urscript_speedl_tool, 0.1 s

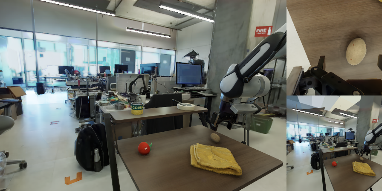R 429 293 700, -2 98 17, -97 3 -26, 89. Camera 361, 1 17 98, 100 -4 0

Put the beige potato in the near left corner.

speedl(in_tool([-0.002, 0.004, -0.003, 0.00, 0.00, 0.03]), a=5)
rq_move(1)
